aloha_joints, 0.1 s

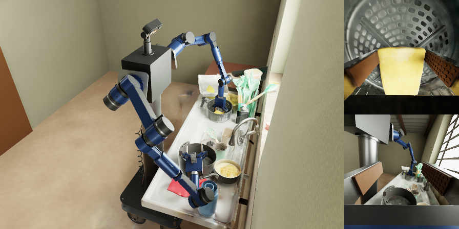R joints -41 52 -43 15 -106 37, 355 -261 464, -32 94 15, 94 30 17, 72. L joints 55 27 -79 99 -31 74, 312 605 119, 3 11 -99, 96 -26 0, 75. Torso joints 306. Base. Camera 656 -1290 1397, -32 76 -56, 92 39 0
[0.960, 0.480, -1.386, 1.721, -0.535, 1.296, 1.00, -0.709, 0.901, -0.748, 0.265, -1.853, 0.638, 0.96, 0.306, 0.000, 0.000, 0.000]

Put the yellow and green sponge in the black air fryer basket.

[0.946, 0.430, -1.443, 1.724, -0.550, 1.294, 0.99, -0.709, 0.901, -0.748, 0.265, -1.853, 0.638, 1.00, 0.306, 0.000, 0.000, 0.000]
